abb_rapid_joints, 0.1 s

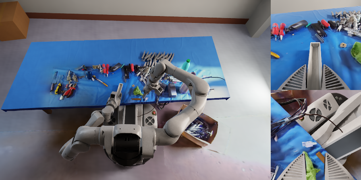R joints 10 -50 -95 -106 -66 79 16, 428 -127 86, -1 17 -98, -79 61 12, 48. L joints 105 36 18 -145 -51 48 45, 469 111 31, 80 -15 -58, -19 -98 -1, 37. Camera -177 -26 1279, 48 -1 -88, 2 -100 2
T_ROB_R: MoveAbsJ [9.7,-50.3,-95.0,-106.1,-66.0,79.2,15.5], vmax, fine, tool0;
T_ROB_R: g_MoveTo 48.1;
T_ROB_L: MoveAbsJ [104.6,35.6,18.0,-145.0,-51.1,48.3,45.1], vmax, fine, tool0;
T_ROB_L: g_MoveTo 37.3;

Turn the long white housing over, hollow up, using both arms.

T_ROB_R: MoveAbsJ [11.8,-46.0,-99.7,-108.0,-65.6,79.1,21.8], vmax, fine, tool0;
T_ROB_R: g_MoveTo 48.4;
T_ROB_L: MoveAbsJ [105.1,35.3,18.2,-144.6,-50.4,47.6,44.7], vmax, fine, tool0;
T_ROB_L: g_MoveTo 26.9;
